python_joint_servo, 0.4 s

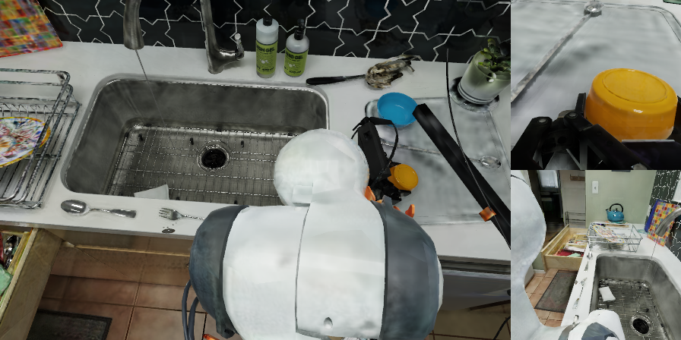R joints -15 19 -39 -133 -83 128 -36, 165 -552 258, -56 -73 -38, -79 61 1, 76. Camera 134 -13 1012, 36 -32 -88, -67 -74 0
arm.servo_j([-0.270, 0.336, -0.684, -2.326, -1.456, 2.239, -0.623])
arm.gripper.move(0.076)

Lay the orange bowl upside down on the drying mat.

arm.servo_j([-0.277, 0.348, -0.680, -2.314, -1.445, 2.250, -0.632])
arm.gripper.move(0.088)
